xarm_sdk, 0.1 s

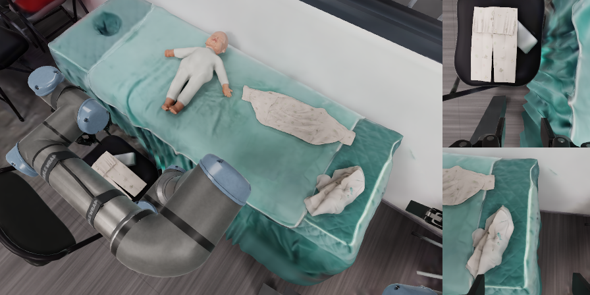R 375 -349 402, 45 1 -89, 3 -100 0, 87. L 157 585 223, 0 -1 -100, 100 -9 0, 40. Camera 45 32 1004, 34 21 -92, 52 -86 0
right.set_servo_cartesian([375.0, -348.6, 402.5, 179.7, -26.9, 1.7])
right.set_gripper_position(849)
left.set_servo_cartesian([157.4, 584.6, 222.8, 180.0, 0.4, 84.8])
left.set_gripper_position(389)

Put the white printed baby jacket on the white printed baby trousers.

left.set_servo_cartesian([174.5, 588.7, 224.6, 180.0, 0.4, 84.8])
left.set_gripper_position(387)
